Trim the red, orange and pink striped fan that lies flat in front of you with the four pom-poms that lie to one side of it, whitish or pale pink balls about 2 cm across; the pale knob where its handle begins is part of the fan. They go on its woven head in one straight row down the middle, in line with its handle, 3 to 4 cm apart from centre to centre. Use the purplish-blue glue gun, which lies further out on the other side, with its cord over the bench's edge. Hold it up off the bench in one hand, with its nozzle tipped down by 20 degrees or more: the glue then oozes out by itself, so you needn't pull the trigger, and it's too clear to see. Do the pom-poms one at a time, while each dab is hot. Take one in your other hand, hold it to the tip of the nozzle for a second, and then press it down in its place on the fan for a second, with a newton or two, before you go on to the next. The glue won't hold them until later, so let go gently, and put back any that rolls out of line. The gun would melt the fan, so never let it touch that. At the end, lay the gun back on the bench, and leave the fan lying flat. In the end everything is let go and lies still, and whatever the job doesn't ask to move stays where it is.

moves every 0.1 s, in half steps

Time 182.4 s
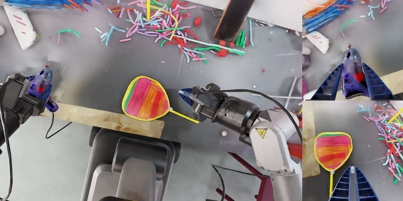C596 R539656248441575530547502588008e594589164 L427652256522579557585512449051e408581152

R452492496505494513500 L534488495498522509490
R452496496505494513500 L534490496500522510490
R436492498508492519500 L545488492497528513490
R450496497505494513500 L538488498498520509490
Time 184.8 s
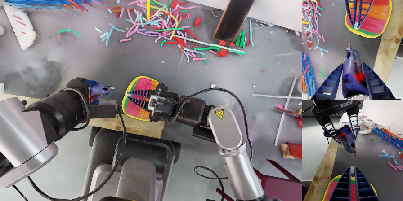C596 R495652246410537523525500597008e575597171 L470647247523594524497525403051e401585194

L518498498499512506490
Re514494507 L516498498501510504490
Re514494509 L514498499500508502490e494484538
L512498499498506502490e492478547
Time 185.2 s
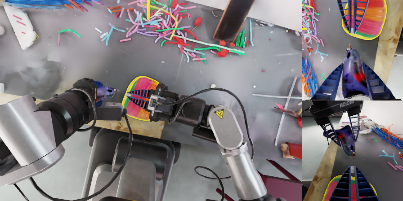C596 R495652246410537523525500597008e576596171 L473646247522595522490524404051e400583201

L511498502501508504490
L512500499501508504490
L508500498498506502490e498482535
L504498501e494480530
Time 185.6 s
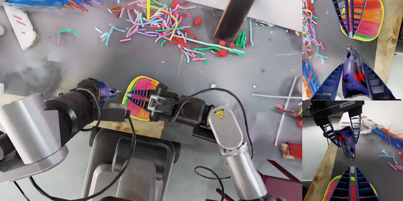C596 R495652246410537523525500597008e576596172 L474646247521596520486524404051e400581207

hold
hold
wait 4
R493502504
R487502507
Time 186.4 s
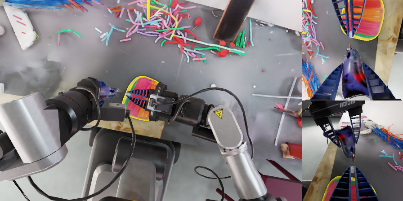C596 R494652246410537524525500597008e576596172 L474646247521596520485524404051e400580208

R487502505
R489502505
R489504505
R489504505
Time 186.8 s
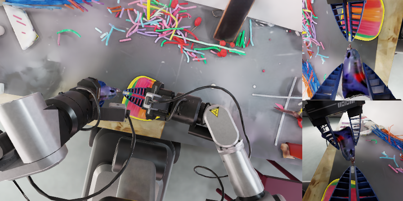C596 R492652248410537524525500597008e575597174 L474646247521596520485524404051e400580208

R489502505e503496514
R492502502e508496510
R500504498
R502504498
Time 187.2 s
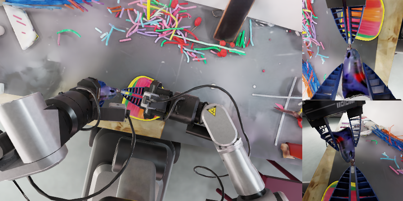C596 R490652248410537524525500597008e576596175 L474646247521596520485524404051e400580208

hold
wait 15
R527504492497502495500
R552508484496504491500
R563516478494510481500
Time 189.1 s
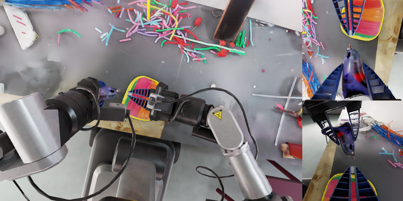C596 R497654246413543525528502596008e581595172 L474646247521596520485524404051e400580208

R562522476488516472500
R557520469487514470500
R556520467489514470500
R557520469489514470500
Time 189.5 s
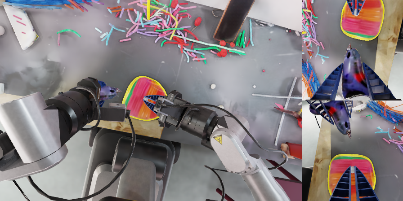C596 R511659241429564530541503591008e590591165 L474646247521596520485524404051e400580208

R555520469488514472500
R549518471488514474500
R542514476491512477500
R529508483493508485500
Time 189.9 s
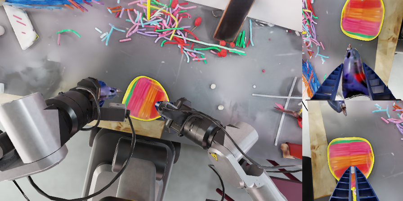C596 R521663236445578530550502586008e591590160 L474646247521596520485524404051e400580208

R518516490493508485500
R513522495492508483500
R503516493493506487500
R500514498496504491500
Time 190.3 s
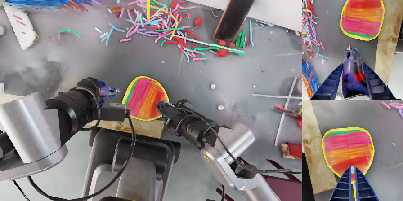C596 R524668235456585529555501583008e588592160 L474646247521596520485524404051e400580208

R496512499499504494500
R498512498497502497500
R499510496
R500508500
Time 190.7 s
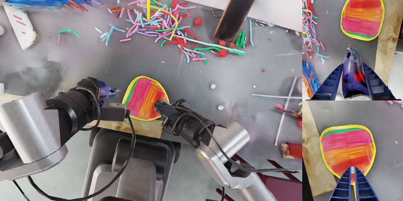C596 R524670235458587528557501582008e586593161 L474646247521596520485524404051e400580208

R500508500
R498510500
R498508500
R498504500
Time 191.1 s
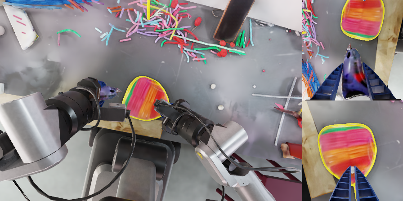C596 R524672235458587528557501582008e586593161 L474646247521596520485524404051e400580208

hold
hold
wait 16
R500496498
R500490498
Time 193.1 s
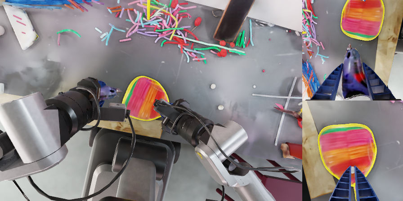C596 R523671235458586528556501583008e586593161 L474646247521596520485524404051e400580208

R500490500500502498517
R502494502502502498517
R502466500500502500522
R503440497500502502514
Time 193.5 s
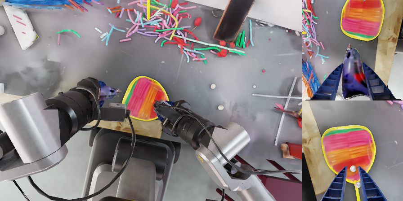C596 R524666234459587528557501582032e587592161 L474646247521596520485524404051e400580208

R533432509502504502507
R558440512
R574468520502504498500
R575492524
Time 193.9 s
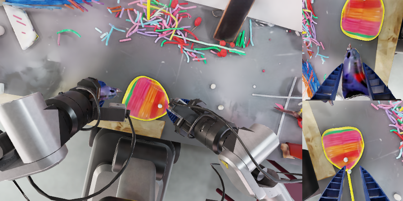C596 R534657236459586528558501581036e594588160 L474646247521596520485524404051e400580208

R573502525502504498500
R576504526
R573504525500504500500
R573504525
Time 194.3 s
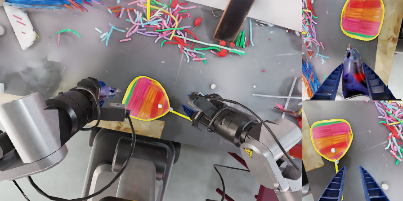C596 R548658240459586529559501580036e600584161 L474646247521596520485524404051e400580208

R574502527502504498500
R576502526
R573504525502506498500
R573506525500506498500
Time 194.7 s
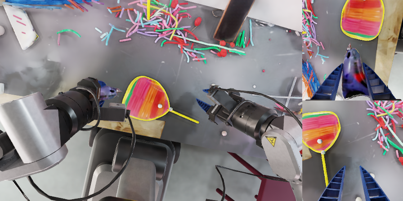C596 R562659245460587530561501579036e604580162 L474646247521596520485524404051e400580208

R571508523
R569508524
R545506517502504500500
R534510513
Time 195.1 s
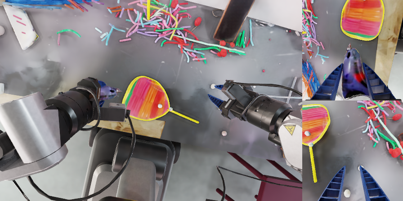C596 R572661248461587531562500578036e605579164 L474646247521596520485524404051e400580208

R529516510
R527518510
R521514510500504500500
R518510506
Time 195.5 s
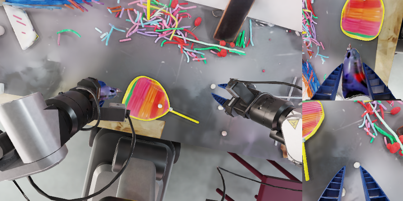C596 R577665249461587531563501578036e605579166 L474646247521596520485524404051e400580208

R514506507
R512506508
R510504508
R510504506
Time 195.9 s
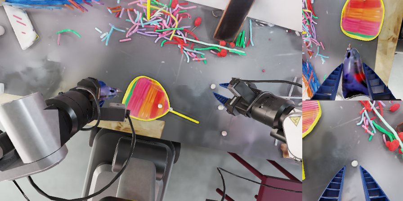C596 R579667250461587531563501577036e604579167 L474646247521596520485524404051e400580208

R510504506
R510504506
R507502505
R503498503
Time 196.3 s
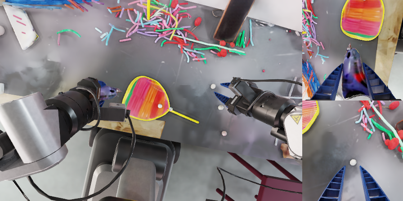C596 R581668250461587531563501577036e604580168 L474646247521596520485524404051e400580208

R501498504
R501498504
R501498504
R500496502
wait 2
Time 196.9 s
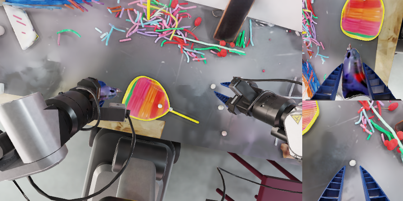C596 R580667251461587532563500577036e604580168 L474646247521596520485524404051e400580208

hold
hold
R495514505
R488528511
R484530512
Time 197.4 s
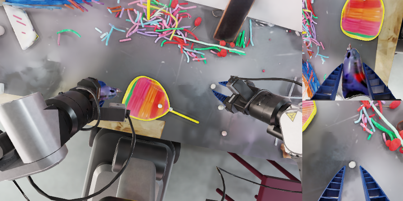C596 R579671252461587532564500577036e602581170 L474646247521596520485524404051e400580208

R488524509
R491516506
R493512504
R497506503500500500472
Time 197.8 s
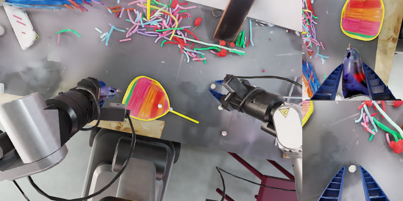C596 R578674253461587532564500577030e601582172 L474646247521596520485524404051e400580208

R498502500500500500472
R498500500500500500484
hold
hold
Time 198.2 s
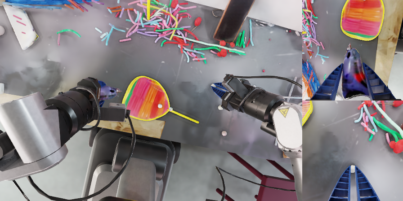C596 R578674253461587532564500577010e601582171 L474646247521596520485524404051e400580208

hold
R496482501
R493464504
R493442504
R493428504
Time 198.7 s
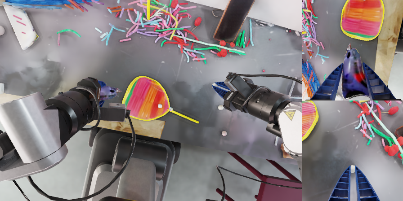C596 R576665254461587532564501576010e603580170 L474646247521596520485524404051e400580208

R497454503
R500486500
R501502496
hold
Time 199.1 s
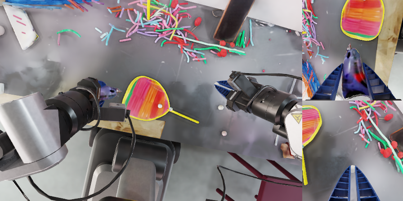C596 R576661254461586532564500577010e605579169 L474646247521596520485524404051e400580208

hold
R474500495503496505500
R447498493505492511500
R429496493507490515500
R427494494509488514500
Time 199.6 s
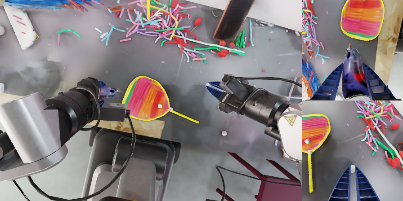C596 R566660253453582533559501581010e603581168 L474646247521596520485524404051e400580208

R426496490508488517500
R426496492508488517500
R426496492508490517500
R426496492508490517500
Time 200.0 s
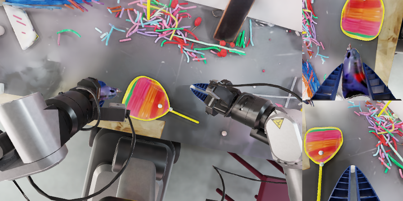C596 R550659252441573533552503585010e599585166 L474646247521596520485524404051e400580208

R424496492507490515500
R426496492507490515500
R424494492508488517500
R426496492506490517500
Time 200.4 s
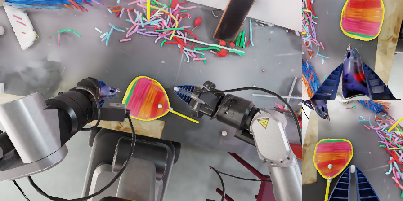C596 R535658250430564532544503590010e594588166 L474646247521596520485524404051e400580208

R429496493506490517500
R429496493508490517500
R427496494507490515500
R427496494507490515500
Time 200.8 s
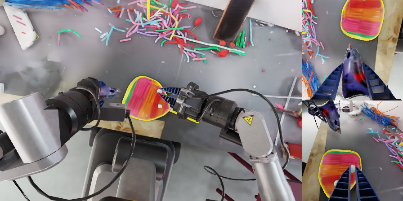C596 R520657248421554529537503593010e587592167 L474646247521596520485524404051e400580208

R436496496507490515500
R435496494505490515500
R431496493507490515500
R452496494505494511500
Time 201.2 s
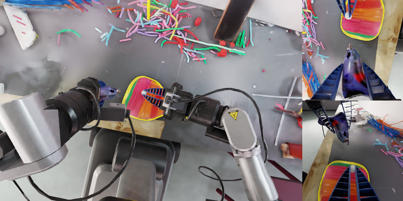C596 R507656247414544526530501595010e580595170 L474646247521596520485524404051e400580208

R456496496502494510500
R452496498506492509500
R463496498504494507500
R472494502
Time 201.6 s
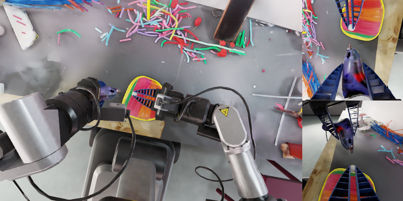C596 R500656246411539524526501597010e576596172 L474646247521596520485524404051e400580208

R472492504500498502500
R470488505
R482494504
R484494503
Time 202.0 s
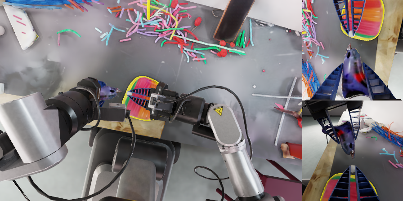C596 R495654247411538523525501597010e575597173 L474646247521596520485524404051e400580208

R485494505
R485492505
R487492505
R487494505e508496508
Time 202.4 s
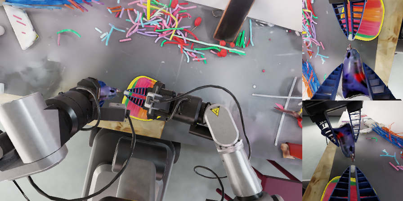C596 R493653247411538523526501597010e574597173 L474646247521596520485524404051e400580208

R487494505e510496510
R490496502
R494496501
R497498503
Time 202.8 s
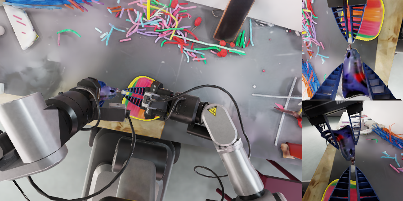C596 R491653248410538523525500597010e576596174 L474646247521596520485524404051e400580208

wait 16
R523504493499502496500
R546506486496504493500
R555516480492510481500
R549522481490514472500
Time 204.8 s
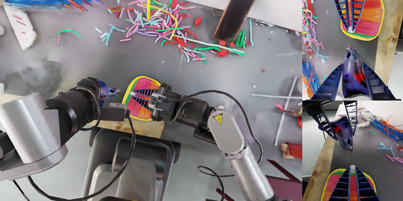C596 R500656246417549526531502595010e581595170 L474646247521596520485524404051e400580208

R539520475489512470500
R539520475487512470500
R539518475488512472500
R539518475488512472500
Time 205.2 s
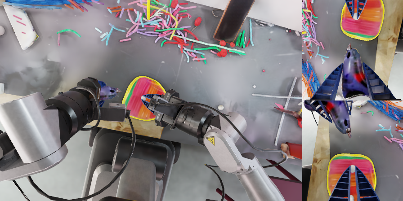C596 R509661242433569529542503591010e587593166 L474646247521596520485524404051e400580208

R537520475487512470500
R532518478488512474500
R517510484493508485500
R508516490493506487500
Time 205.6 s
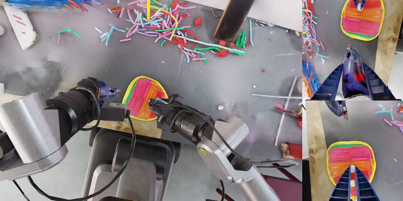C596 R515665239448581528549501587010e585593164 L474646247521596520485524404051e400580208

R506522492492508483500
R501518494493506485500
R497514497496504493500
R498514498497502497500
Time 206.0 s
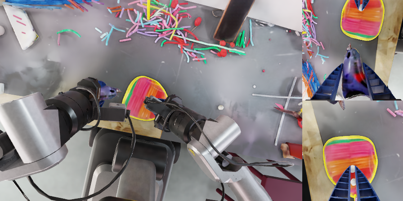C596 R516668238456586527552500585010e582595165 L474646247521596520485524404051e400580208

R502514498497502497500
R502508498
R500508498
R502512498
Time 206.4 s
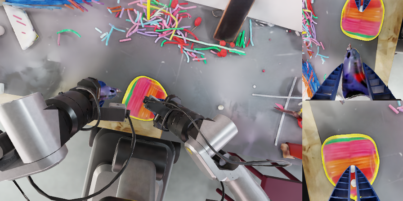C596 R516670238458587527553500585010e581595166 L474646247521596520485524404051e400580208

R502512498
R500508498
R500504498
hold
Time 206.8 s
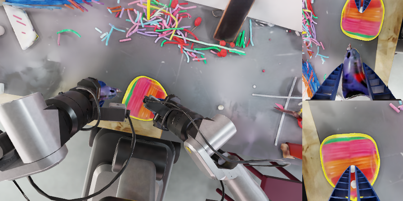C596 R516672238457587527553500585010e580596166 L474646247521596520485524404051e400580208

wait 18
R500496498
R500492500
R500490500500500500515
R499490504502500500515
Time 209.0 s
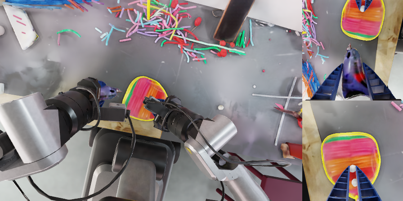C596 R517671237458587525552500585019e581595165 L474646247521596520485524404051e400580208

R499460506502502502521
R501432504502502502514
R530426504502502502507
R557434499
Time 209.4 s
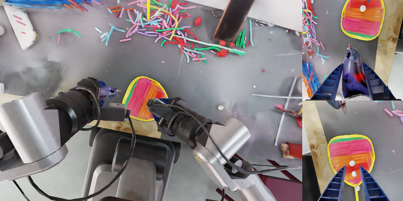C596 R521660235458587525553501585036e585593164 L474646247521596520485524404051e400580208

R576464501
R574488502504502501500
R574498500
R572498500
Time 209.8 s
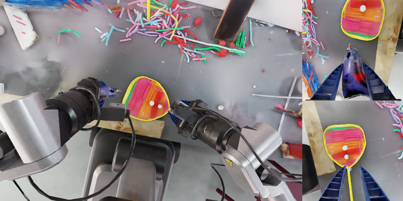C596 R535658234458587525553501585036e595588159 L474646247521596520485524404051e400580208

R572498502502504500500
R574500502
R574500502e539464483
R576500501
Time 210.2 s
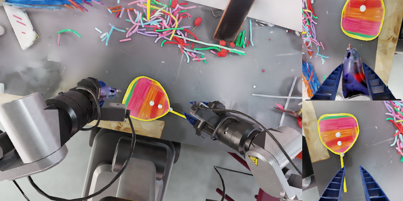C596 R550659233458587526554501584036e602581155 L474646247521596520485524404051e400580208

R578500501504504499500
R576500499
R575502498
R576500501
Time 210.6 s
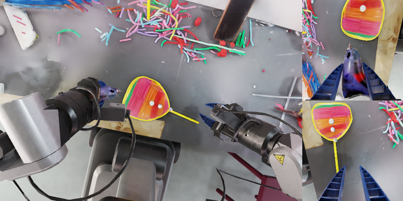C596 R565659231458587527555501584036e608575152 L474646247521596520485524404051e400580208

R576502501
R574504502502504498500
R568506501
R544502504
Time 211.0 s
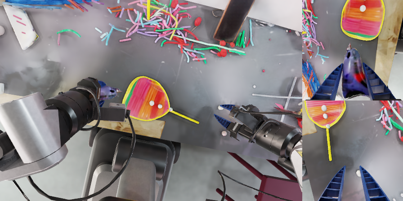C596 R579661230459587527556501583036e610571151 L474646247521596520485524404051e400580208

R532510505
R528516506
R526516506
R521510510
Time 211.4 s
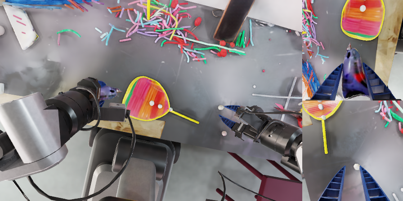C596 R584665228459587527556501583036e610572151 L474646247521596520485524404051e400580208

R517506511
R513504511502504502500
R509502512
R508502510
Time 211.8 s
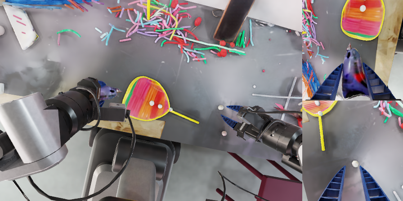C596 R587667228459587527557501582036e610572152 L474646247521596520485524404051e400580208

R508502510
R508502510
R507500513
R505498511
